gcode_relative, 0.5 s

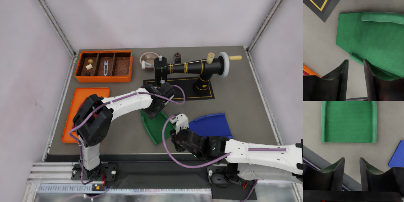R 142 -65 77, 59 45 -67, 55 -83 -7, 28. L 279 68 52, 32 8 -95, -63 -73 -27, 28. Camera -100 10 858, 49 4 -87, 2 -100 -4

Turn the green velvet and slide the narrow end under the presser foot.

T1 G91 G1 X44.9 Y-6.0 Z3.9 A3.1 B4.9 C1.3 S28.2
T2 G91 G1 X-26.1 Y11.9 Z-3.1 A-15.2 B-12.7 C33.3 S27.7
